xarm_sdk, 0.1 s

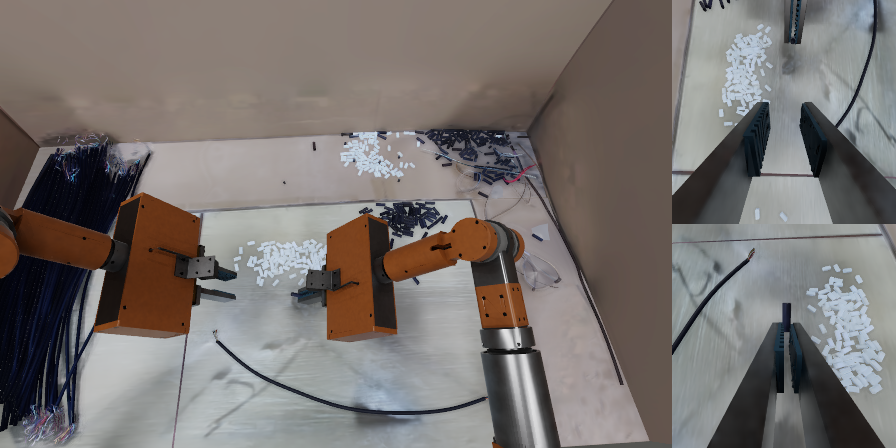R 518 4 57, 1 62 -79, 100 -4 -1, 4. L 527 128 99, 1 -54 -84, -100 -3 1, 24. Camera 379 -3 615, 43 -7 -90, -5 -100 5
right.set_servo_cartesian([518.5, 4.2, 57.4, -179.0, -38.0, 87.1])
right.set_gripper_position(39)
left.set_servo_cartesian([527.5, 128.0, 99.1, 179.4, -32.6, -87.9])
left.set_gripper_position(234)

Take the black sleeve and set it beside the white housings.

right.set_servo_cartesian([517.4, 12.1, 57.9, -178.9, -39.6, 87.5])
right.set_gripper_position(0)
left.set_servo_cartesian([524.9, 115.6, 101.3, 179.2, -35.3, -88.2])
left.set_gripper_position(225)
